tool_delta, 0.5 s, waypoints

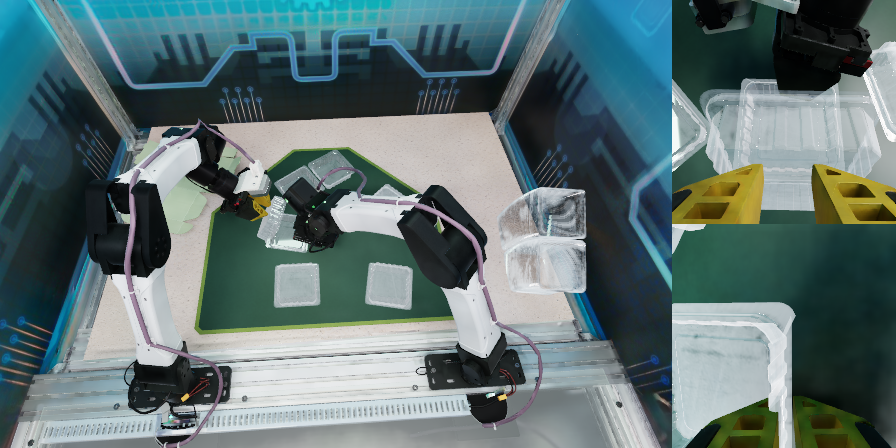R -69 806 472, -26 91 31, 94 31 -13, 5. L -168 709 492, 69 71 -10, -14 0 -99, 25. Camera 824, 0 85 53, 100 0 0

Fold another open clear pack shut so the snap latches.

R500501498501498500527 L499500503499500500501
